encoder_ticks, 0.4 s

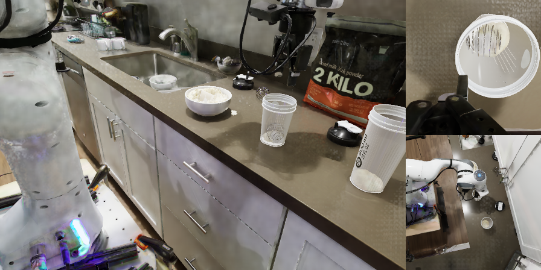R joints -9 3 -4 -113 1 117 16, 557 -125 191, 0 1 -100, 47 88 0, 67. Camera -35 -488 404, 56 65 -51, 77 -64 2
1942,2087,2007,760,2055,3382,2233,67

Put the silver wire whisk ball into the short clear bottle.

1943,2068,2008,800,2048,3324,2238,88
